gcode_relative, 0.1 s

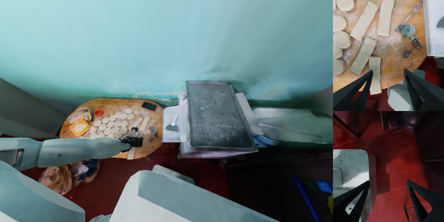R 45 -382 -235, 35 0 -94, -1 -100 0, 89. L 273 371 117, 40 6 -92, 22 -97 3, 74. Base. Head 18 58. Camera 141 73 922, 50 18 -85, 33 -94 -1

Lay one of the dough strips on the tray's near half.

T1 G91 G1 X0.0 Y0.0 Z0.0 A0.0 B0.0 C0.0 S89.0
T2 G91 G1 X-12.0 Y7.6 Z-0.8 A0.0 B0.8 C-0.1 S75.0
